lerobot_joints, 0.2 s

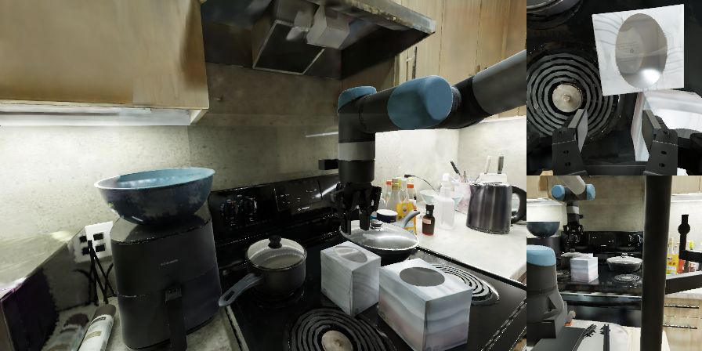R joints -197 -90 105 -105 -90 -2, 498 -15 224, 0 0 -100, -26 -97 0, 46. Camera 256 411 417, 81 -57 -14, -58 -81 -6
{"j1.pos": -197.2, "j2.pos": -89.5, "j3.pos": 105.1, "j4.pos": -105.4, "j5.pos": -90.1, "j6.pos": -2.3, "grip.pos": 54}

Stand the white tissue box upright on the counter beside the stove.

{"j1.pos": -196.0, "j2.pos": -81.8, "j3.pos": 103.1, "j4.pos": -111.2, "j5.pos": -90.1, "j6.pos": -7.7, "grip.pos": 54}
